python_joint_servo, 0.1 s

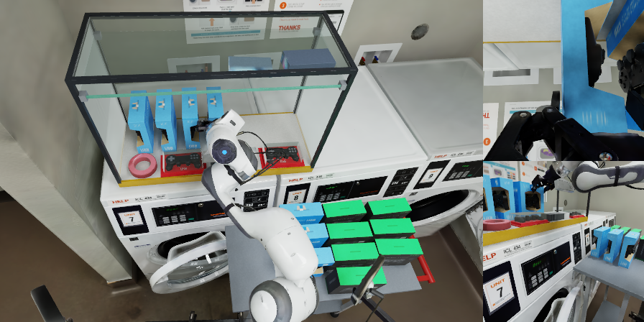R joints 108 -44 -88 -96 -73 146 35, 784 -10 192, 84 7 -54, -8 100 2, 71. Camera 4 -12 1028, 58 -8 -81, -5 -100 7
arm.servo_j([1.879, -0.762, -1.541, -1.675, -1.273, 2.551, 0.605])
arm.gripper.move(0.071)

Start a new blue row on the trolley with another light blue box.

arm.servo_j([1.909, -0.762, -1.564, -1.641, -1.304, 2.565, 0.618])
